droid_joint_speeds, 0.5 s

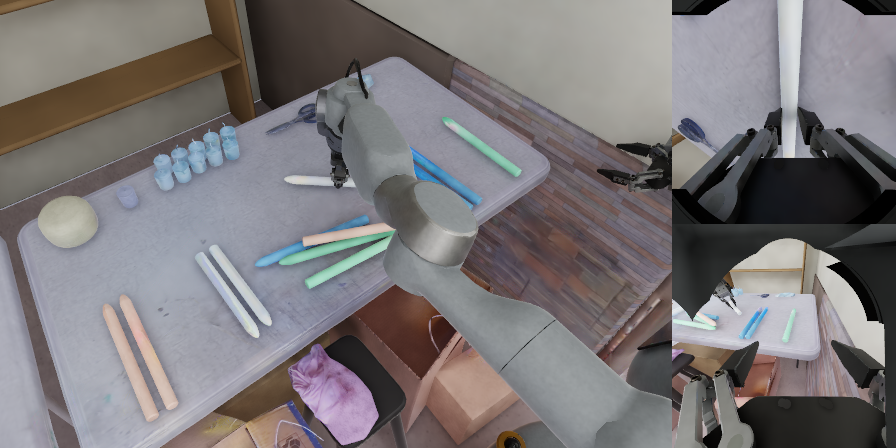R joints -98 64 72 134 38 -33 -27, 416 -336 145, 93 25 -27, 26 -97 -2, 98. L joints -30 -87 84 -24 -15 -20 64, 765 101 15, 25 -9 -96, -77 59 -25, 23. Camera 125 513 834, 52 -33 -79, -54 -84 -1

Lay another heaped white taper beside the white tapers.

[0.00, 0.00, 0.00, 0.00, 0.00, 0.00, 0.00, 0.00, -0.19, 0.12, -0.13, -0.21, 0.02, 0.08, 0.17, 1.00]
